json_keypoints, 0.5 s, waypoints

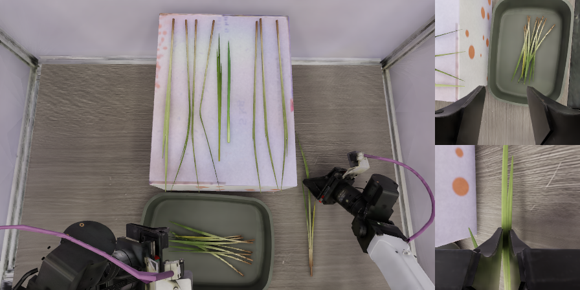R 368 -284 35, 65 46 -60, 1 -80 -60, 6. L 226 78 328, 13 -69 -71, -99 -3 -16, 52. Camera 298 -5 851, 21 -2 -98, -1 -100 2
{"right": {"points": [289.3, -338.7, 107.9, 367.4, -273.4, 43.1, 367.7, -294.1, 27.7]}, "left": {"points": [209.9, 161.0, 413.3, 190.7, 76.6, 322.8, 261.5, 78.9, 334.0]}}

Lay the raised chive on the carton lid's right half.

{"right": {"points": [245.1, -372.0, 273.7, 331.6, -304.8, 223.3, 341.1, -324.2, 218.6]}, "left": {"points": [209.9, 160.9, 413.3, 190.2, 76.5, 322.7, 261.6, 78.8, 334.0]}}
